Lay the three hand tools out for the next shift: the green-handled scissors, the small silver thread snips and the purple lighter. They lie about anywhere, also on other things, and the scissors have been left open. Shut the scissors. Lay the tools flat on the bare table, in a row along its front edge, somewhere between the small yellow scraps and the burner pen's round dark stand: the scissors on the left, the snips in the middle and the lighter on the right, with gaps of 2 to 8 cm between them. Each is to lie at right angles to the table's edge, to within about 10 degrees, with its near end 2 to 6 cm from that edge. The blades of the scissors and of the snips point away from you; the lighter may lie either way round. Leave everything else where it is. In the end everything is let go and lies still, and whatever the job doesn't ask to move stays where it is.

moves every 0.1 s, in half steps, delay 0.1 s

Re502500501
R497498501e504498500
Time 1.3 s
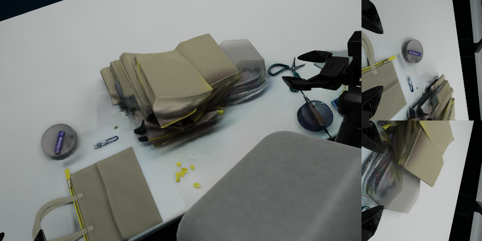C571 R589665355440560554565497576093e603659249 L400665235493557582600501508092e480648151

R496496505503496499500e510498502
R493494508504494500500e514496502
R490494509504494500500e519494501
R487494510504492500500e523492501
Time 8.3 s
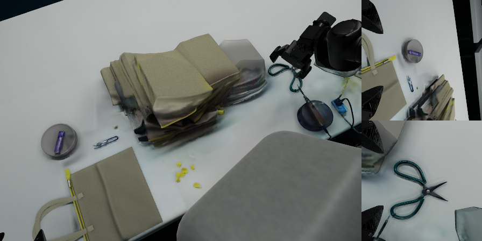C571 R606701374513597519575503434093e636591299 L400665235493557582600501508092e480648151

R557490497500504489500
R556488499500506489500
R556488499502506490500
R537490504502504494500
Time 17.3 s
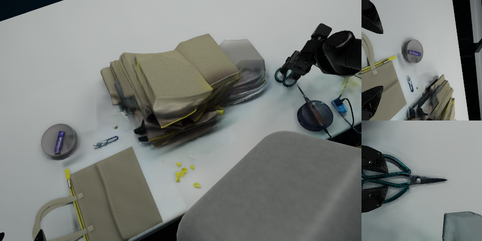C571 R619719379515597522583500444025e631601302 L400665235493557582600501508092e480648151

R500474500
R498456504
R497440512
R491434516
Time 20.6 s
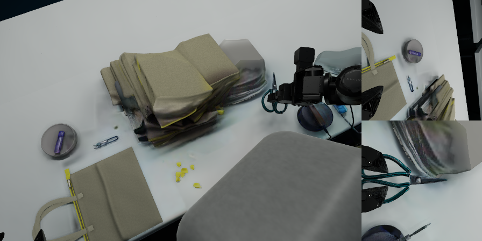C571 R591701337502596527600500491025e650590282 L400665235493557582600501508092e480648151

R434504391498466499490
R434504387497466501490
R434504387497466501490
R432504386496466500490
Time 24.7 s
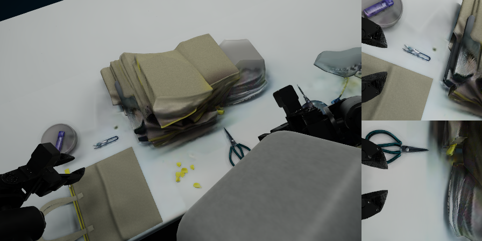C571 R577696305489597523590500544040e654587273 L416696282525589537571509430044e426635177

R498498504 L528538591475544514500
R498498504 L526528580480536511500
R498498504 L522518567485528509500
R498498504 L511508541491518505500
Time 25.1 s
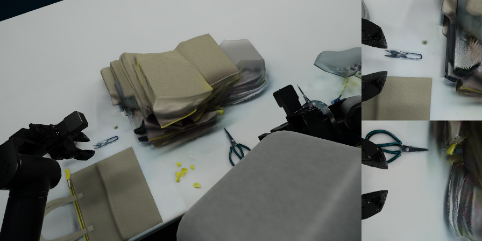C571 R577696305489597523590500544040e654587273 L421703297524596516548502412042e422634202

L508504523495510502500
L500502506
hold
hold
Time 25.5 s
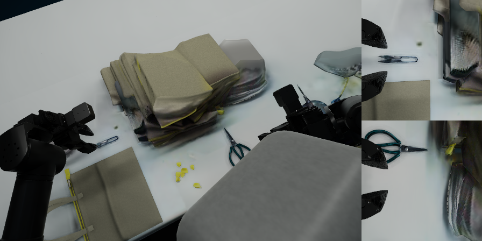C571 R577696305489597524590500544040e654587273 L423704301524597511542500409042e423634210

hold
L500504500
L500508500
L511522505
L521536511
L535548514
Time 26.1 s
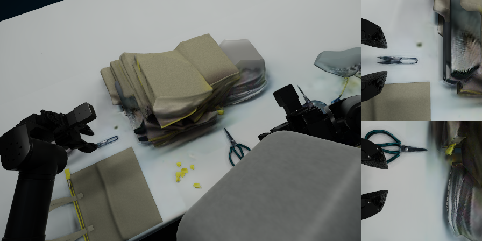C571 R577696306489597524590500544040e654587273 L423706303523597511542500409042e424635211

L540552514500502500500
L527550507
L513546499
L502536496
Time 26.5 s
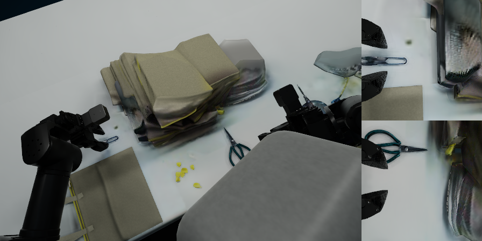C571 R577696306489597524590500544040e654587273 L429715305523597511541501409042e428638214

L502528496
L501518498
L502510496
L501504498500500500482
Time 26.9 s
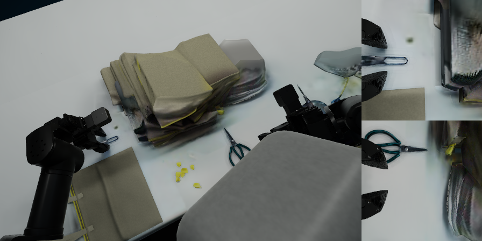C571 R577696306489597524590500544040e654587273 L429719305523597511541501409042e430639215

L501502498500500500482
L501502498500502500470
L501500498500500500479
L499502497498500499477
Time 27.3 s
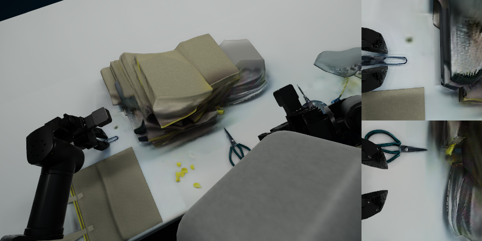C571 R577696306489597524590500544040e654587273 L429719305523597511541501409018e430639215

L499502497498500499486
L499502497500500500489
L501502498500500500489
L501502498500500500489
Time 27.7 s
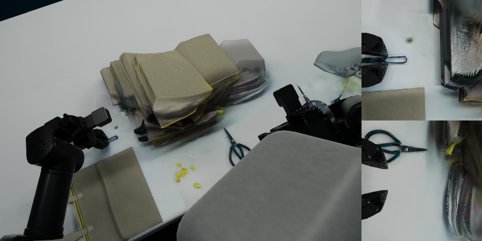C571 R577696306489597524590500544040e654587273 L429719305523597511541501409011e430639215

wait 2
L501496498
L501490498
L500470500
L498454504
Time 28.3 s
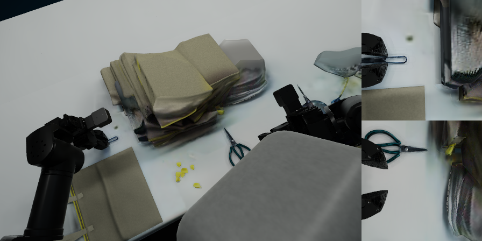C571 R577696306489597524590500544040e654587273 L430719304524597510541499409011e429639214

L496444509
L496444509
L495454511
L495464513
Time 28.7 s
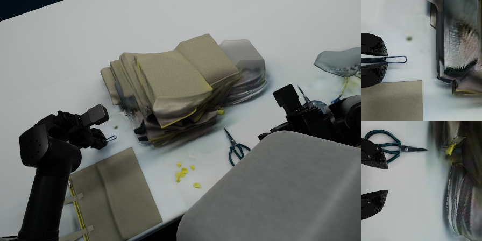C571 R577696306489597524590500544040e654587273 L430711303524597509541499409011e428638213

L496478509e488486504
L496486509e490488503
L495490507
L499492508
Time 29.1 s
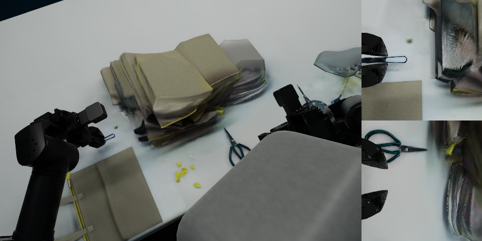C571 R577696306489597524590500544040e654587273 L429708304524597510541499409011e426636213

L499492508
L499492508
L500494506
L500496504
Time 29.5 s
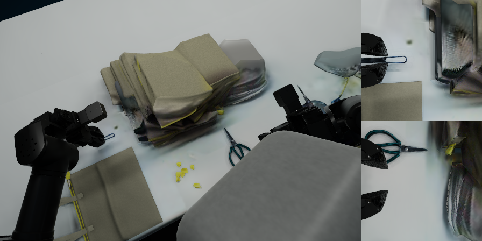C571 R577696306489597524590500544040e654587273 L429708304523597510541500409011e426636213

hold
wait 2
L504498495
L506498490500502500490
L521502463498508499490
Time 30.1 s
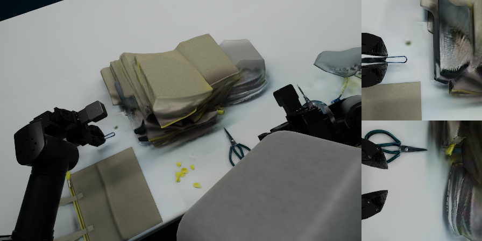C571 R577696306489597524590500544040e654587273 L430707305523597511540501408011e426636212

L535504441498512499490
L556504419498518499490
L572504408500522500490
L588504411500524500490
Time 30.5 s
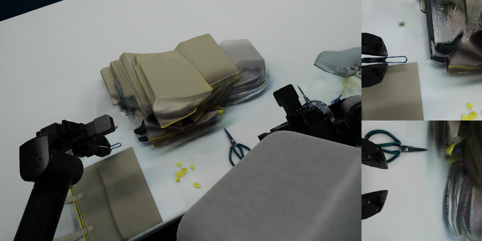C571 R577696306489597524590500544040e654587273 L438707293524597509531501405011e424636203

L597504416498524499490
L605504433498524499490
L613504440498524499490
L621504456498524499490
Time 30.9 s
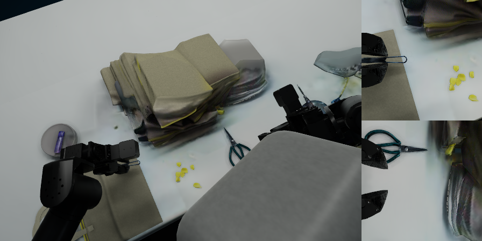C571 R577696306489597524590500544040e654587273 L457707279525597505515501401011e424637194

L628504468498524499490
L630502484499524497490
L629500496501526498490
L627500513500526500490
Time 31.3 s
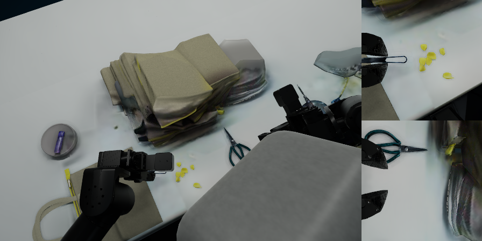C571 R577696306489597524590500544040e654587273 L481707274525597500499500400011e430643198

L629500518498524499490e547526586
L624502529500524500490e550518594
L618502535500526500490
L612502539500524500490
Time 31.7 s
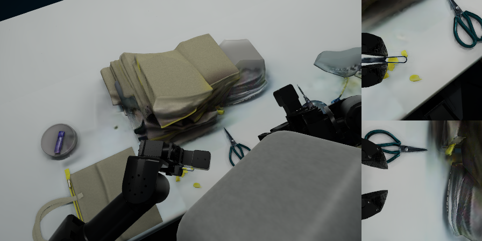C571 R577696306489597524590500544040e654587273 L506707278526597496481500402011e440648213

L604502542500522500490
L577512533499516502490e543488574
L553520524499510502490e526484558
L520538515501506503490
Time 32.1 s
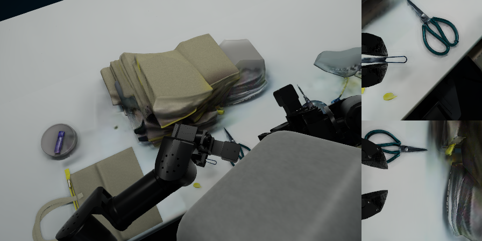C571 R577696306489597524590500544040e654587273 L524708285525596492468501405011e451649228

L507552505
L497550497
L499544491
L502526494e500496506
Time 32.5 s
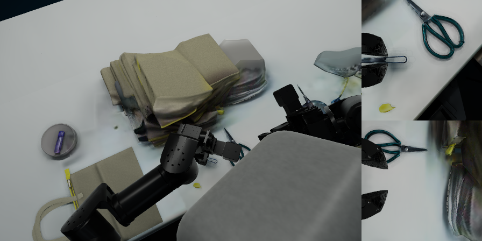C571 R577696306489597524590500544040e654587273 L526716287525597493467502406011e453648230

L500514494e496492509
L496504500499500502522
L496502500499498502522
L498502499499498502519
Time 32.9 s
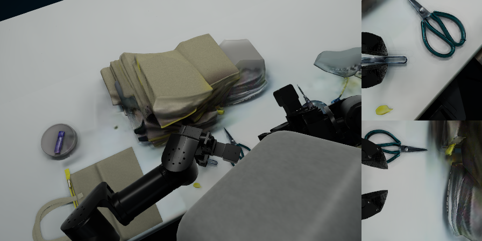C571 R577696306489597524590500544040e654587273 L526719287525597492467501406019e453648231

L498502499499500502508
hold
hold
hold
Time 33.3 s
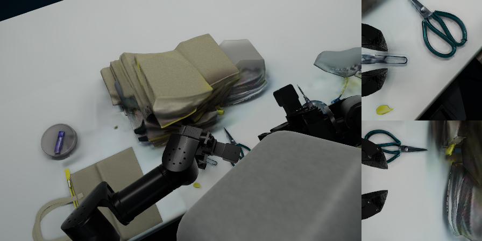C571 R577696306489597524590500544040e654587273 L526719287524597492467500406032e453648231

hold
L500492500
L500482500
L500456500
L497434501
L480440496503492499500
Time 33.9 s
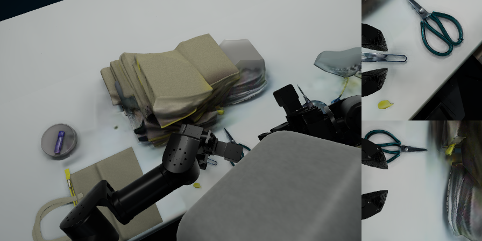C571 R577696306489597524590500544040e654587273 L526713286524597491467499406032e451647231

L462456487503484499500e454482490
L427480468501472498500e433484458
L403492458500464500500
L381502452500456500500
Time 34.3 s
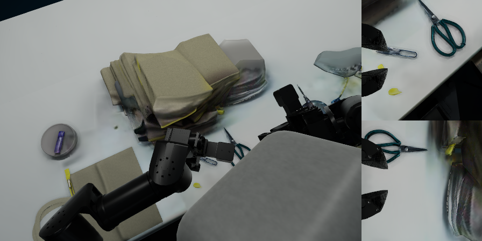C571 R577696306489597524590500544040e654587273 L516706282525597496481501402032e443644227

L378500455501454498500
L371500461498454499505
L369498466498454499505
L366496478500452500505
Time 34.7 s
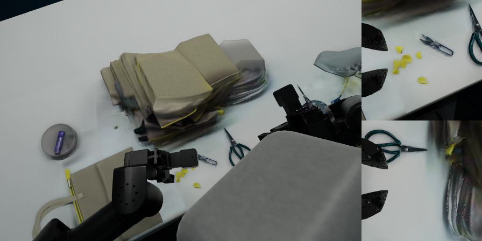C571 R577696306489597524590500544040e654587273 L491706274525597504513500401034e430641207

L364496484500452500500
R497500497 L362490494500452500500
R491500494500496500500 L360486499500452500500
R468500483498484499500 L360478510501450503500
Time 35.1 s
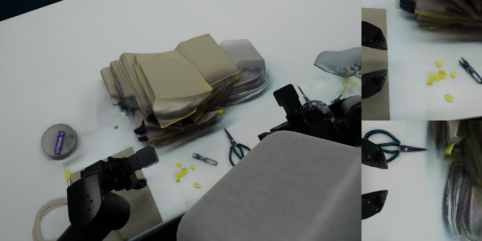C571 R577696306489596524590500544040e653588274 L465705272524596511544500410037e423636191

R449500473498474499500 L358476514501450503500
R420498463499464502500 L361474523502452501500
R406498455500456500500 L359474527500452500500
R395502451500450500500 L362474532500452500500
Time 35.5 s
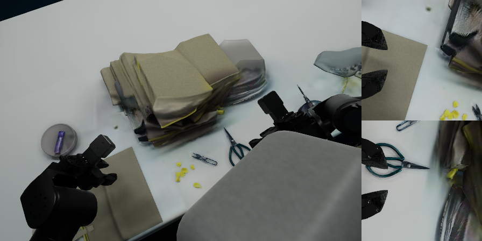C571 R566696300485597520580500561040e648591283 L438701275518597518571500430037e421633187

R391506449499450502500 L367474541502452501500e501506535
R397520452499452502500 L368478548502452501500e503510551
R399532450500452500500 L373484552502452501505
R418534458500460500500 L374490555502452501505
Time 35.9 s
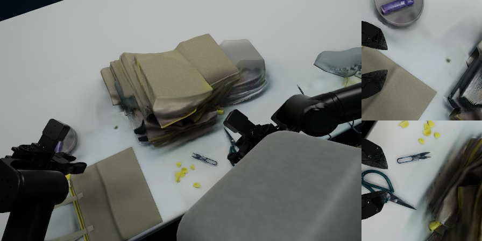C571 R544699290478597514554500584040e632599302 L412697283511597523590500457038e421633194

R434532465500466500500 L377494558500452500500
R465522479501480498500 L399498552501460498500
R481510488500490500500 L419496545501468498500
R498504495 L452498528500480500500
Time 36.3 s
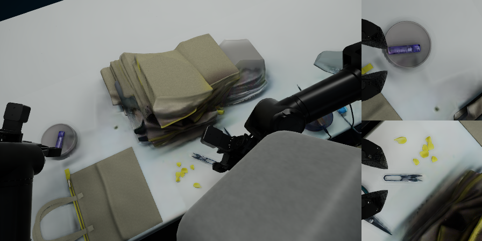C571 R532703285475596510537500593040e617605310 L389696293504597525599500486041e422632209

R502502496 L474496515500490500500
R502502496 L493500506
R502502496 Le507506505
R503502497 Le507508503
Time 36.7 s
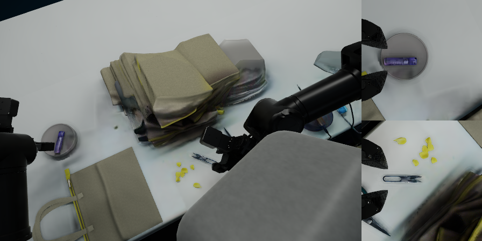C571 R532703285475596510536500593040e616605311 L384696296502597525600500493041e422631215

hold
hold
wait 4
R498506499
R498510499
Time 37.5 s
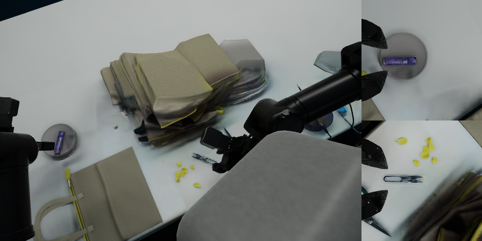C571 R532704285475596510536500593040e616606311 L384696296502597526600500493041e423631215

R486530503
R475548509
R475558509
R480558507
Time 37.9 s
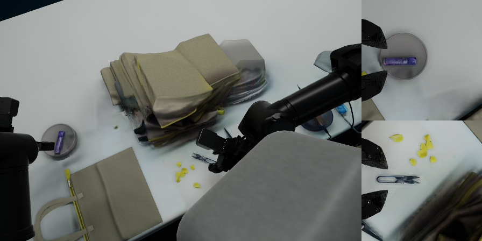C571 R529710286475596510536500593040e612609311 L384696296502597526600500493041e423631215

R490548503
R498538499
R500522500
R498510499
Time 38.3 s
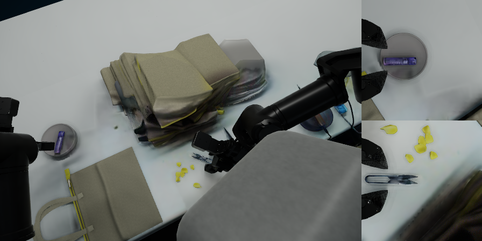C571 R527719286475596510536500593040e609613311 L384696296502597526600500493041e423631215

R497502501500502500485
R500500500500502500485
R502500501500500500472
R501500503501500498479
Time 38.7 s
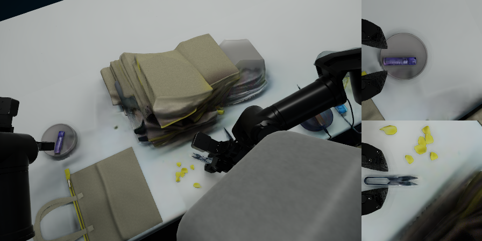C571 R527719285475596509536500593027e608614311 L384696296502597526600500493041e423631215

R503502503501500498477
R502502505501502498486
R502502505500502500489
R502502505500500500489
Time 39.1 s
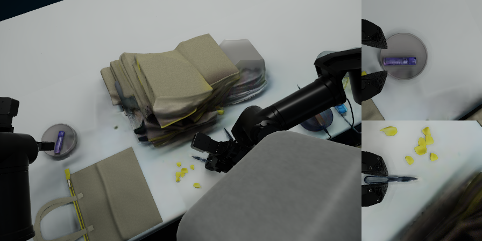C571 R527719285475597509536501593012e608614311 L384696296502597526600500493041e423631215

R502502505503500499489
R502502505
hold
R502496501
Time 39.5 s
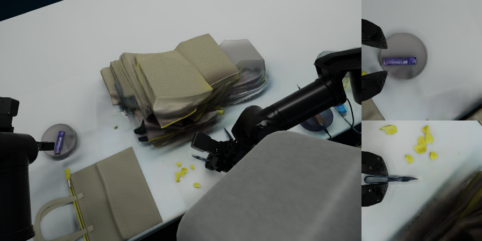C571 R527719286476596510536500593012e608613311 L384696296502597526600500493041e423631215

R502490501
R500472500
R496456498
R493448501
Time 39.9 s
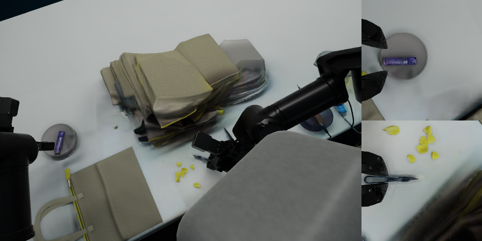C571 R528717286477597510536499593012e609612312 L384696296502597526600500493041e423631215

R493446501
R493458501
R493472501
R496486500
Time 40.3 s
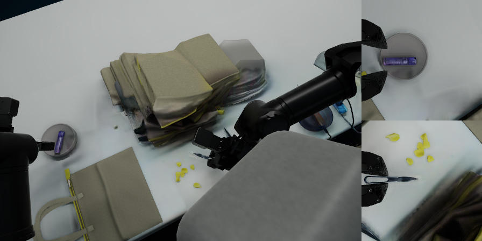C571 R528709286477597510536499593012e610608312 L384696296502597526600500493041e423631215

R496492498
R496494498
R496494498
R496496498
R496496498
R498496499
hold
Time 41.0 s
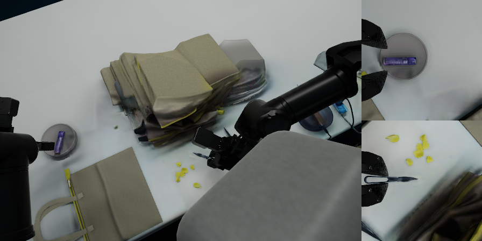C571 R528707286476597510536499593012e610608313 L384696296502597526600500493041e423631215

hold
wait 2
R504500502500502500490
R510500502500504500490
R536500506498514499490
